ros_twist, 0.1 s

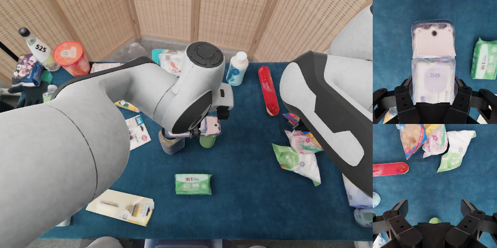R 430 -291 272, 0 0 -100, -100 -4 0, 85. L 419 -12 183, 0 4 -100, -100 -9 0, 59. Camera 146 -6 839, 38 2 -92, 5 -100 0

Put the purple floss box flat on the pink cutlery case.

right_twist: {linear: {x: 0.000, y: 0.000, z: 0.000}, angular: {x: 0.00, y: 0.00, z: 0.00}}
right_gripper: {position: 0.085}
left_twist: {linear: {x: -0.002, y: 0.004, z: 0.000}, angular: {x: 0.00, y: 0.00, z: 0.00}}
left_gripper: {position: 0.018}
